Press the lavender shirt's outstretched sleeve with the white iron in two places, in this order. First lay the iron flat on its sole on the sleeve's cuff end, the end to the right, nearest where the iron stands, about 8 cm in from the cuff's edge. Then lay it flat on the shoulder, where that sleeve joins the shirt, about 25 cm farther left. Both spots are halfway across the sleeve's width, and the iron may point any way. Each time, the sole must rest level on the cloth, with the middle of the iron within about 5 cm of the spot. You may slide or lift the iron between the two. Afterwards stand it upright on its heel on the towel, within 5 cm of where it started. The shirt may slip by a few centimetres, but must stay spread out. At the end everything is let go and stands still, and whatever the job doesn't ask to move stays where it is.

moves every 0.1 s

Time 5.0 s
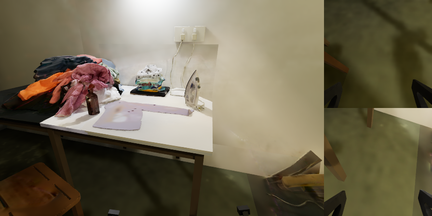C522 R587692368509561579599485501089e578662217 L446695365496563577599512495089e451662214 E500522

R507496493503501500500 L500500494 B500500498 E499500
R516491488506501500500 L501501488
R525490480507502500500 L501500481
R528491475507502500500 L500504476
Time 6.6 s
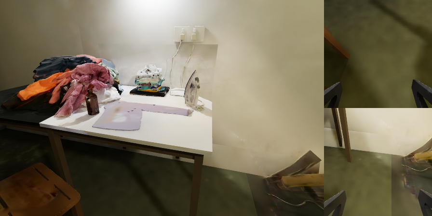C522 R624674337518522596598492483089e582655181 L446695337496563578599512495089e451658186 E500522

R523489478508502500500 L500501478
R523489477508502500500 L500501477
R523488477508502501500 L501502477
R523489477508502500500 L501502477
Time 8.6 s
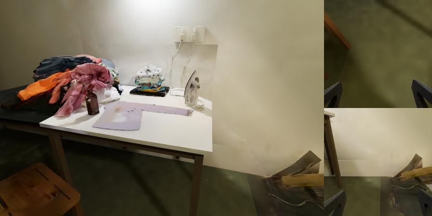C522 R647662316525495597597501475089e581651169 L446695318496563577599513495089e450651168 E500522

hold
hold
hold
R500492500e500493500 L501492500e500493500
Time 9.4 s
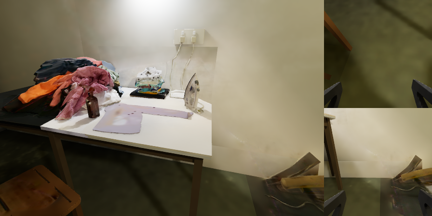C522 R647662316525495597597501475089e581651169 L446695318496563578599513495089e451650168 E500522

R500477500e500478500 L500478500e500478500
R500477501e500478500 L500479500e500478500
R500477501e500478500 L501478500e500478500
R500478500e500478500 L500478500e500478500
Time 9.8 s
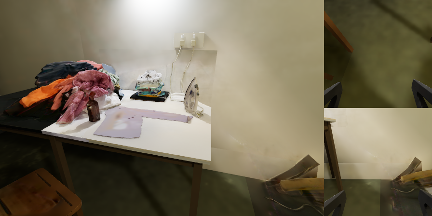C522 R647662316525495597597501475089e581651169 L446695318496563578599513495089e451650168 E500522

R500477500e499478500 L500478500e500478500
R500477500e500478500 L500478500e500478500
R499478500e500478500 L500478500e500478500
R499479500e500478500 L500478500e500478500
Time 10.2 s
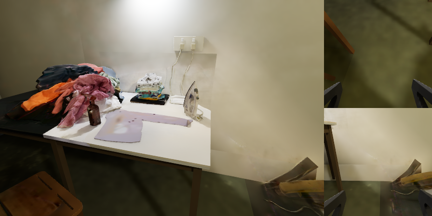C522 R647662316525495597597501475089e581651169 L446695318496563578599513495089e451650168 E500522

R499478500e500478500 L500478500e500478500
R500478501e500478500 L500478500e500478500
R500478501e500478500 L500478500e500478500
R499478501e499478500 L500478500e500478500
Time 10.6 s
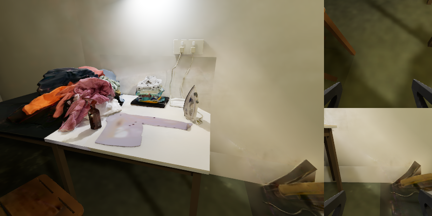C522 R647662316525495597597501475089e581651169 L446695318496563578599513495089e451650168 E500522

R499478500e499478500 L500478500e500478500
R499478500e500478500 L500478500e500478500
R499479500e500478500 L500478500e500478500
R499479500e500478500 L500478500e500477500
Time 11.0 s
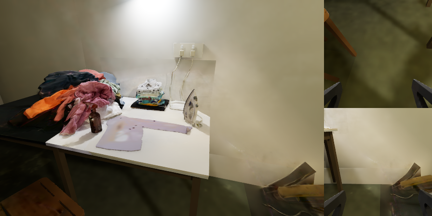C522 R647662316525495597597501475089e581651169 L446695318496563578599513495089e451650168 E500522

R500478501e500478500 L500478500e500477500
R500478501e499478500 L500478500e500478500
R499478501e499478500 L500478500e500478500
R499478500e499478500 L500478500e500478500
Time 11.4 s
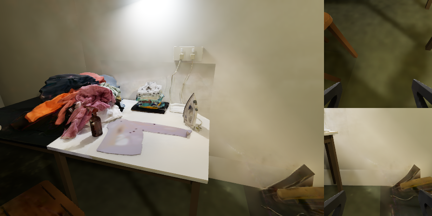C522 R647662316525495597597501475089e581651169 L446695318496563578599513495089e451650168 E500522

R499478500e499478500 L500478500e500478500
R499478500e500478500 L500478500e500478500
R499478500e500478500 L500478500e500478500
R499478501e500478500 L500478500e500478500
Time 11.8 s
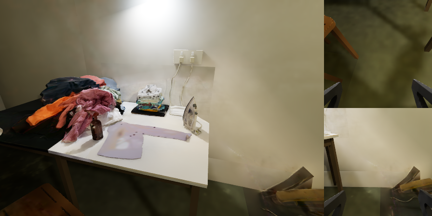C522 R647662316525495597597501475089e581651169 L446695318496563578599513495089e451650168 E500522

R499478501e500478500 L500478500e500478500
R499478501e500478500 L500478500e500478500
R500478500e500478500 L500478500e500478500
R500478500e500478500 L500478500e500478500
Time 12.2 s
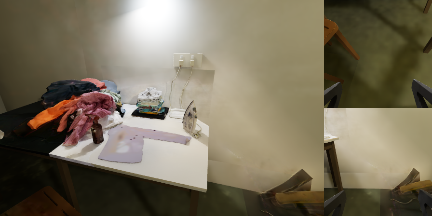C522 R647662316525495597597501475089e581651169 L446695318496563578599513495089e451650168 E500522

R500478500e500478500 L500478500e500477500
R499478500e499478500 L500478500e500477500
R499478500e500478500 L500478500e500478500
R499479500e500478500 L500478500e500478500
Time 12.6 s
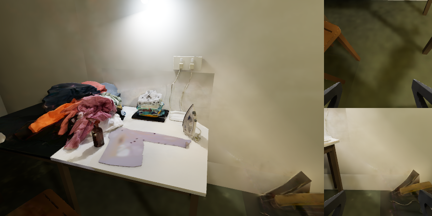C522 R647662316525495597597501475089e581651169 L446695318496563578599513495089e451650168 E500522

R500479500e500478500 L500478500e500478500
R500478501e500478500 L500478500e500478500
R499477501e500478500 L500478500e500478500
R499478500e500478500 L500478500e500478500
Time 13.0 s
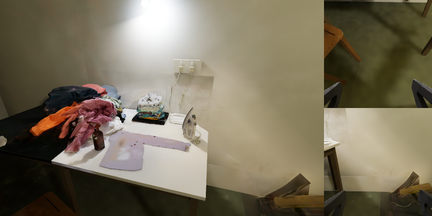C522 R647662316525495597597501475089e581651169 L446695318496563578599513495089e451650168 E500522

R500478500e500478500 L500478500e500478500
R500478500e500478500 L500478500e500477500
R499478500e500478500 L500478500e500477500
R499478500e500478500 L500478500e500478500
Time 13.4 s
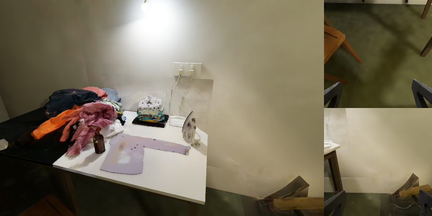C522 R647662316525495597597501475089e581651169 L446695318496563578599513495089e451650168 E500522

R500478501e500478500 L500478500e500478500
R500478501e500478501 L500478500e500478500
R500478500e500478500 L500478500e500478500
R500478500e500478500 L500478500e500478500
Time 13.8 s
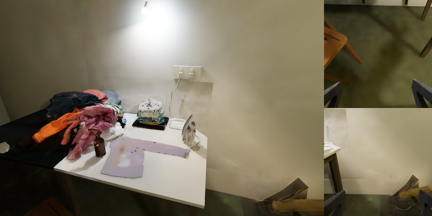C522 R647662316525495597597501475089e581651169 L446695318496563578599513495089e451651168 E500522

R500478500e500478500 L500478500e500478500
R500485500e500485500 L500485500e500485500
R499492500e500492500 L500492500e500492500
R499498500e500497500 L500498500e500497500
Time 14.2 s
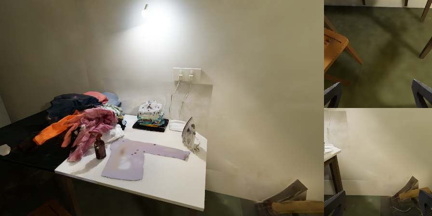C522 R647662316525495597597501475089e581651169 L446695318496563578599513495089e451650168 E499523

Re500498500 Le500498500
Re500499500 Le500499500
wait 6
E355604
E355604
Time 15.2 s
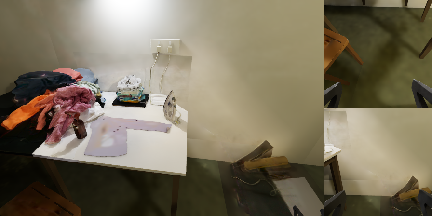C536 R624659345499495600600501501089e596648186 L429692296476563574597513520089e471648151 E490533

E393558
E464510
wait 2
B505500503
B510500507
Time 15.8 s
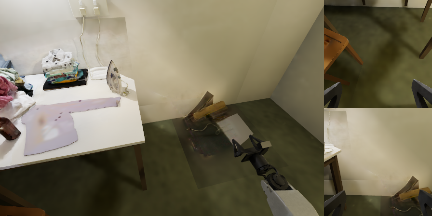C542 R594658367475495597597501525089e606646207 L417691272459563566589513543089e493646142 E471543

B515500509
B518500510
B520500510
B520499510
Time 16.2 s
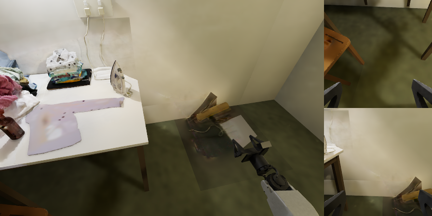C542 R594658367475495597597501525089e607646206 L417691272459563566589513543089e493646142 E471543

B520499510
B520499510
B520499510
B520499510
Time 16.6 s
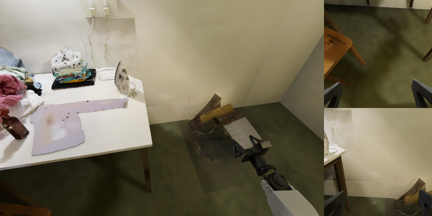C542 R594658367475495597597501525089e607646206 L417691272459563566589513543089e493646142 E471543

B520499510
B520499510
B520499510
B520500510
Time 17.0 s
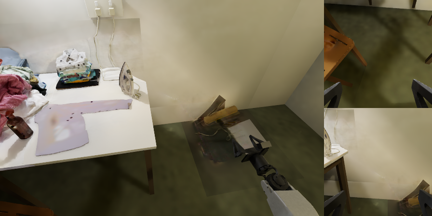C542 R594658367475495597597501525089e607646206 L417691272459563566589513543089e493646142 E471543

B520500510
B520500510
B520500510
B520500510
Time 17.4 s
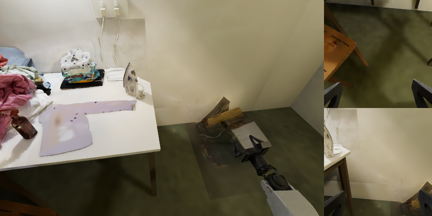C542 R594658367475495597597501525089e607646206 L417691272459563566589513543089e493646142 E471543

B520500510
B520501510
B520501510
B520501510
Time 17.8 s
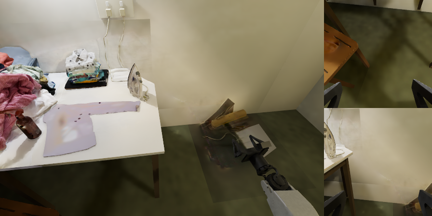C542 R594658367475495597597501525089e607646206 L417691272459563566589513543089e493646142 E471543

B520501510
B520500510
B520500510
B520500510
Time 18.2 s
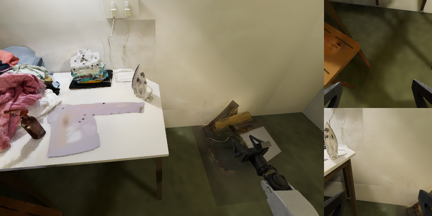C542 R594658367475495597597501525089e607646206 L417691272459563566589513543089e493646142 E471543

B520501510
B520501510
B521501510
B521501510
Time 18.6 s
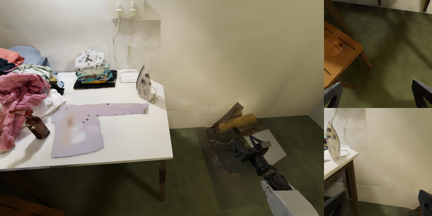C542 R594658367475495597597501525089e607646206 L417691272459563566589513543089e493646142 E471543

B521500510
B520500510
B520500510
B520501510
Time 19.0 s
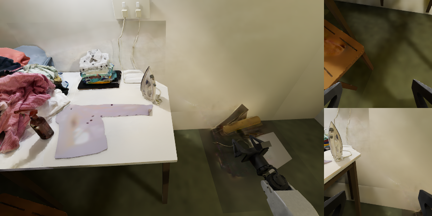C542 R594658367475495597597501525089e607646206 L417691272459563566589513543089e493646142 E471543

B520501510
B520501510
B520500510
B520500510
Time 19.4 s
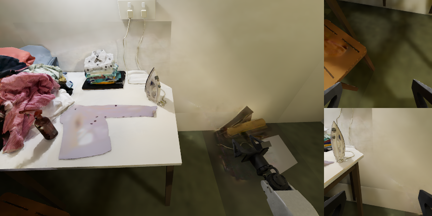C542 R594658367475495597597501525089e607646206 L417691272459563566589513543089e493646142 E471543

B521500510
B521501510
B521501510
B520501510
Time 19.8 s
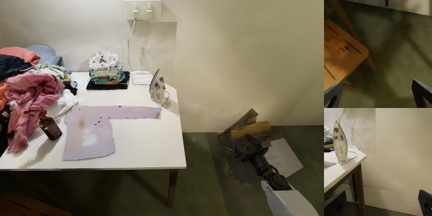C542 R594658367475495597597501525089e607646206 L417691272459563566589513543089e493646142 E471543

B520500510
B520500510
B520500510
B520500510
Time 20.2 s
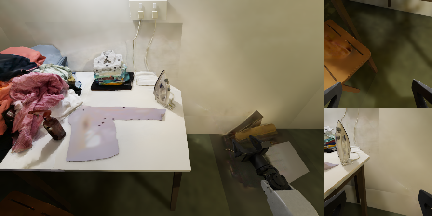C542 R594658367475495597597501525089e607646206 L417691272459563566589513543089e493646142 E471543

B520501510
B520501510
B521501510
B521500510
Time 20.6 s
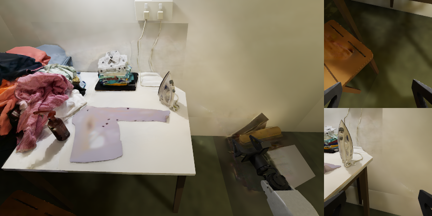C542 R594658367475495597597501525089e607646206 L417691272459563566589513543089e493646142 E471543

B521500510
B521500510
B520500510
B520500510
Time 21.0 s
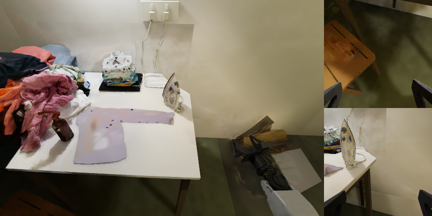C542 R594658367475495597597501525089e607646206 L417691272459563566589513543089e493646142 E471543

B520500510
B520501510
B520501510
B520501510
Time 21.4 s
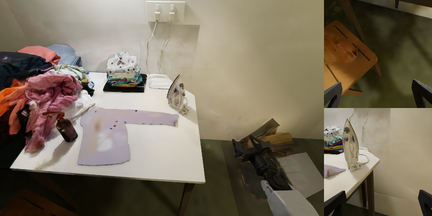C542 R594658367475495597597501525089e607646206 L417691272459563566589513543089e493646142 E471543

B520500510
B521500510
B521500510
B521500510
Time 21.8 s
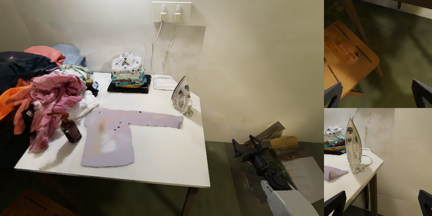C542 R594658367475495597597501525089e607646206 L417691272459563566589513543089e493646142 E471543

B520500510
B520500510
B520500510
B520501510
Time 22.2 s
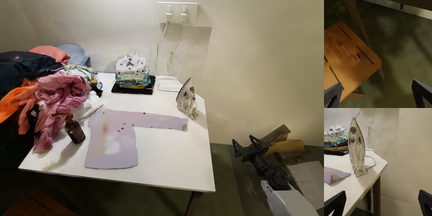C542 R594658367475495597597501525089e607646206 L417691272459563566589513543089e493646142 E471543

B520501510
B521501510
B521500510
B521500510
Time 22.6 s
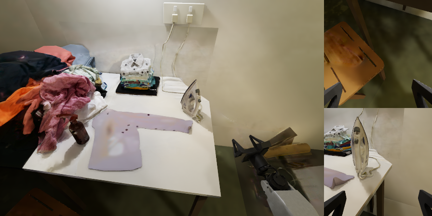C542 R594658367475495597597501525089e607646206 L417691272459563566589513543089e493646142 E471543

B520500510
B520500510
B520500510
B520500510
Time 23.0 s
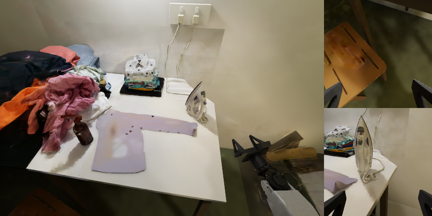C542 R594658367475495597597501525089e607646206 L417691272459563566589513543089e493646142 E471543

B521500510
B521500510
B521500510
B520500510
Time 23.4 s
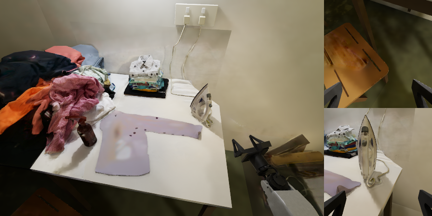C542 R594658367475495597597501525089e607646206 L417691272459563566589513543089e493646142 E471543

B520500510
B520500510
B520500510
B521500510
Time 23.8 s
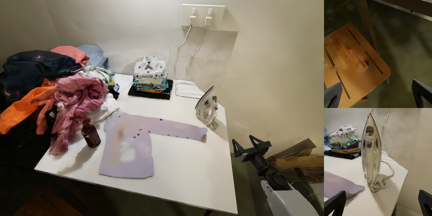C542 R594658367475495597597501525089e607646206 L417691272459563566589513543089e493646142 E471543

B521500510
B521500510
B520500510
B520500510
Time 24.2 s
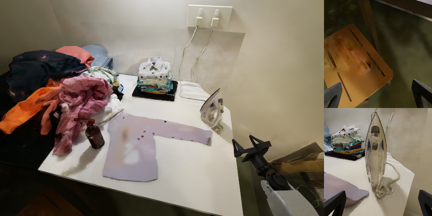C542 R594658367475495597597501525089e607646206 L417691272459563566589513543089e493646142 E471543

B515500507
B510501504
B506501501
hold
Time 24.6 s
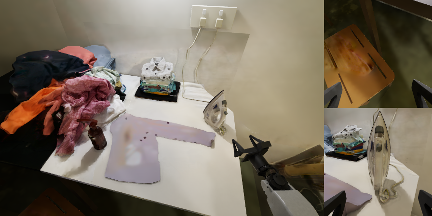C542 R594658367475495597597501525089e607646206 L417691272459563566589513543089e493646142 E471543

hold
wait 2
R497501511
R493504521502500500500
R489504532503499500500
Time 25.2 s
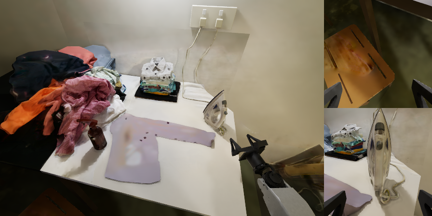C542 R592661371475494597597501525089e605648210 L417691272459563566589513543089e493646142 E471543

R489502535504499500500
R493499528503499500500
R494499522
R496501519
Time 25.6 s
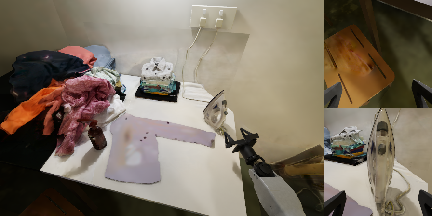C542 R589662381474491596597501526089e604651221 L417691272459563566589513543089e493646142 E471543

R496502517
R496500515501499500500
R498498510
R500498508
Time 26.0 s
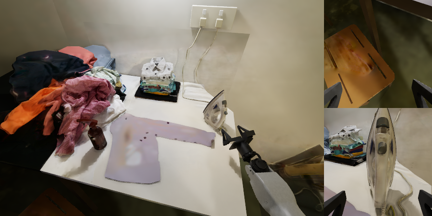C542 R588662386474491596596500526089e603653226 L417691272459563566589513543089e493646142 E471543

R499498508
R498500508
R497499509
R498498509
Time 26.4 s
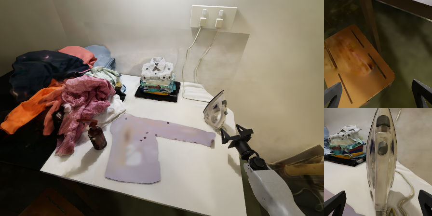C542 R587663389474491596596501527089e603653228 L417691272459563566589513543089e493646142 E471543

R499498508
R500498505
R500498502
hold
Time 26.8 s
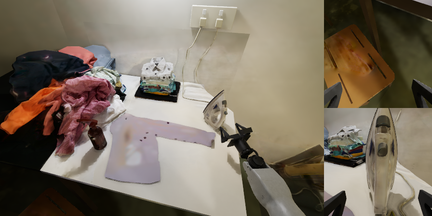C542 R587663390474491596596501527089e602653231 L417691272459563566589513543089e493646142 E471543

hold
R497500512501500500495
R494501524501500500495
R492499532500500500489
R493494531501500500492
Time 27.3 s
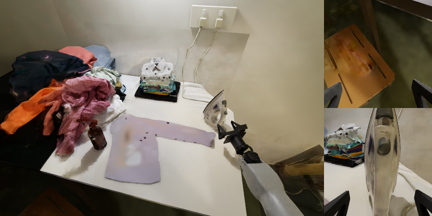C542 R584665398473491596596501527078e600654238 L417691272459563566589513543089e493646142 E471543

R496495524
R497498519500500500493
R497499515500500500493
R497498513
